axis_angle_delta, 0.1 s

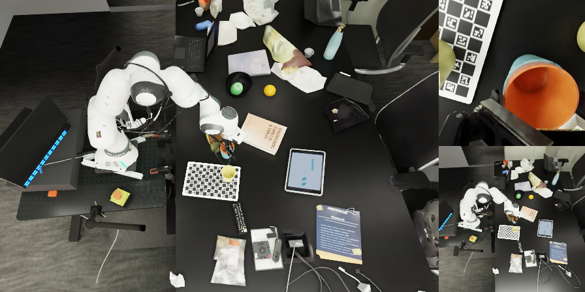R 547 28 92, 0 0 -100, -15 99 1, 88. Camera 461 -681 1495, 3 46 -89, 100 -7 0

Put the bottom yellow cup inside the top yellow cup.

position: -0.8 0.3 1.8; rotation: -0.18 0.98 -0.03 0.9
